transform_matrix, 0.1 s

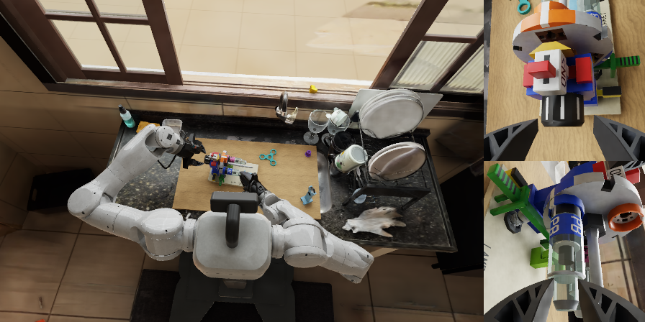R 346 -13 95, 74 62 -26, 37 -6 93, 19. L 389 167 153, 17 -51 -85, -96 12 -26, 54. Camera -178 -25 1209, 47 2 -88, 6 -100 1
right matrix: -0.562 0.374 0.738 0.346 0.780 -0.058 0.623 -0.013 0.276 0.926 -0.259 0.095; gripper: 0.019
left matrix: -0.230 -0.959 0.167 0.389 -0.854 0.116 -0.507 0.167 0.467 -0.259 -0.846 0.153; gripper: 0.054

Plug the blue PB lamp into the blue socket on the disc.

right matrix: -0.569 0.373 0.733 0.344 0.774 -0.058 0.630 -0.008 0.278 0.926 -0.256 0.097; gripper: 0.000
left matrix: -0.229 -0.959 0.167 0.390 -0.854 0.116 -0.507 0.167 0.467 -0.259 -0.846 0.153
